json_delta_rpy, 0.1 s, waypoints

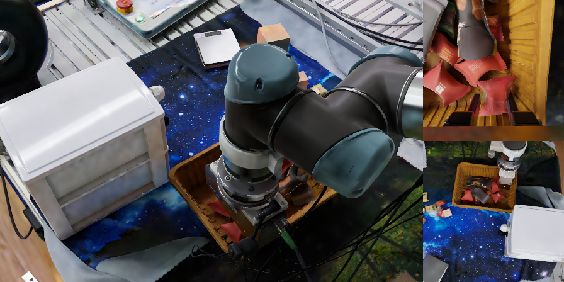R 344 145 40, -1 -1 -100, -99 17 0, 35. Camera 123 411 724, 46 -40 -79, -65 -76 1

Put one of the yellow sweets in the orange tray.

{"arm": {"position": {"x": 2.7, "y": -6.6, "z": 48.4}, "rotation": {"roll": 0.0, "pitch": -0.1, "yaw": 0.0}}}
